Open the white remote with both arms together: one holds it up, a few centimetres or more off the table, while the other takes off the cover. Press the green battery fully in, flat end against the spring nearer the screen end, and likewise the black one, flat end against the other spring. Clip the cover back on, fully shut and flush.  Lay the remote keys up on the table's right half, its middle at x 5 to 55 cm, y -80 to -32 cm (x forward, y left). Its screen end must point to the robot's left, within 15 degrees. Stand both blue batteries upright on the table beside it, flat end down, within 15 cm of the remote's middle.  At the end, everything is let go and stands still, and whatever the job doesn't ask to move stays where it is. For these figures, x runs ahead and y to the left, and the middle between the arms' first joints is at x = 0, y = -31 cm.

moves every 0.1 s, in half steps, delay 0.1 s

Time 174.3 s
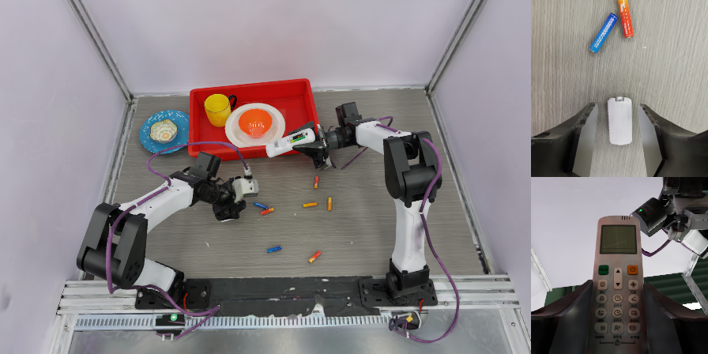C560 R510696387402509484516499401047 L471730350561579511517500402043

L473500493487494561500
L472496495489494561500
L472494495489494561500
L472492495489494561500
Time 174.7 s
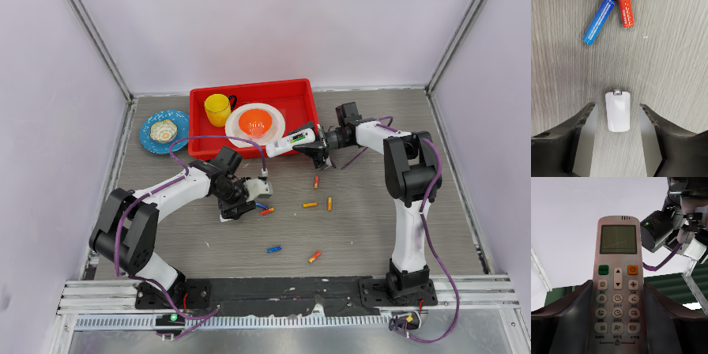C560 R510696387402509484516499401047 L471731350538592506518499402043

L470490495489494561500
L471488493491496562500
L471486493494496548500
L473484491496498532500
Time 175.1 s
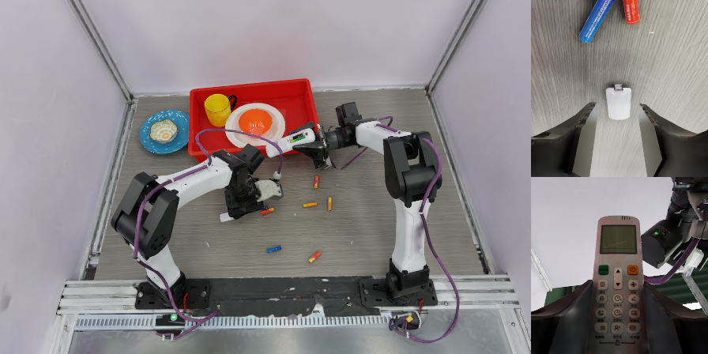C560 R510696387402509484516499401047 L471732350513599501519499402043

L473482493499498520500
L480482497501498513500
L487482501502500509500
L491482502501500506500
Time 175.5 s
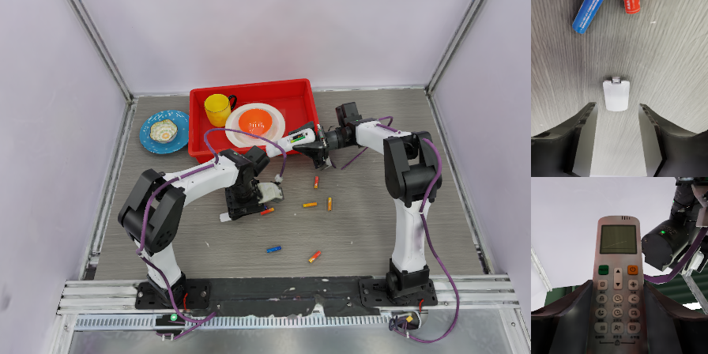C560 R510696387402509484516499401047 L468732349505600500521499402043

L493484502
L496490501
L496496499
hold
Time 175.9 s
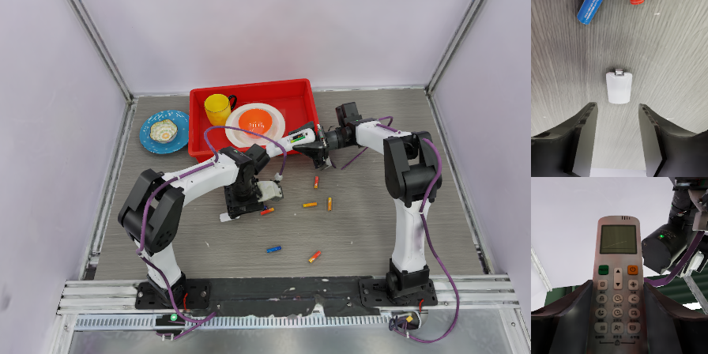C560 R510696387402509484516499401047 L467730349502600500521500402043

hold
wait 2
L504518501
L504534501
L502544500
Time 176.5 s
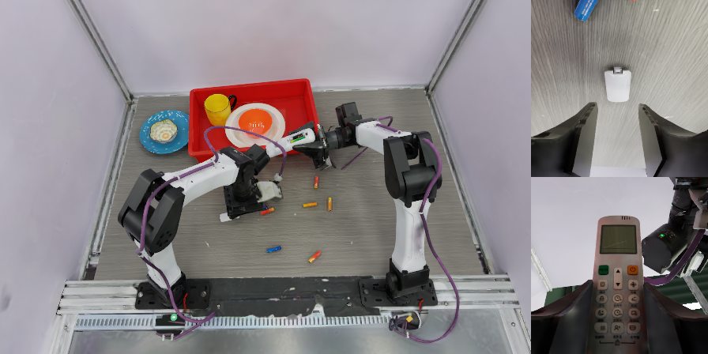C560 R510696387402509484516499401047 L467730349502600500521500402043

L501552496
L499552496
L500542498
L500538498
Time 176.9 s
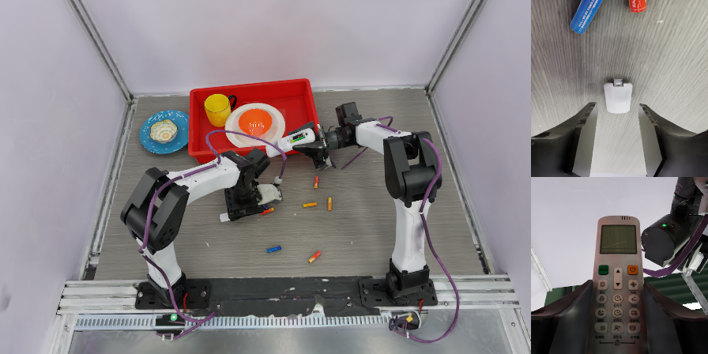C560 R510696387402509484516499401047 L467735349502600500521500402043

L499536496
L498538493
L498536493
L498530493
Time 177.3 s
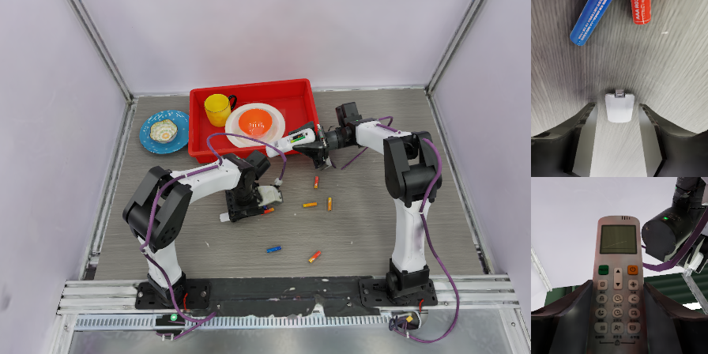C560 R510696387402509484516499401047 L467738350502600501521500402043

L498524493
L496520493
L496520491
L496514491498502501475
